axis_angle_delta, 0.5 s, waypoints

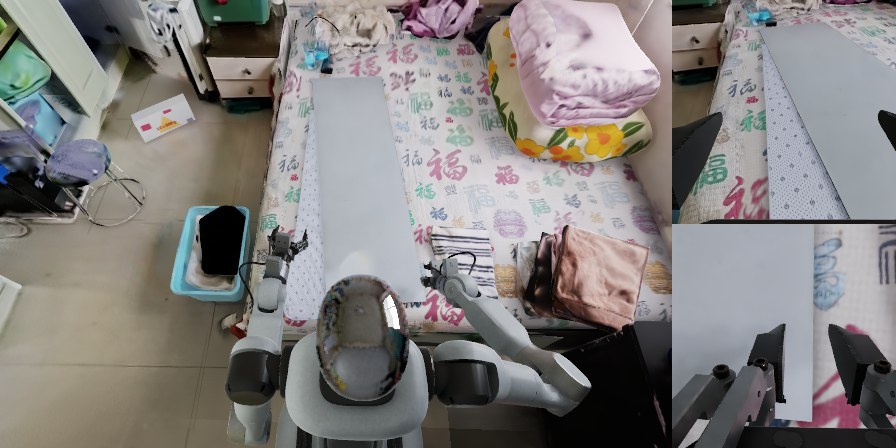R 427 -288 242, 44 17 -88, 11 -99 -13, 30. L 532 215 450, 95 -13 -26, -14 -99 -1, 98. Camera -112 26 1620, 49 3 -87, 3 -100 -1

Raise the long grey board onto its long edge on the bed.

right position: -0.2 0.0 -5.0; rotation: -0.71 0.39 -0.59 0.3; gripper: 2.8
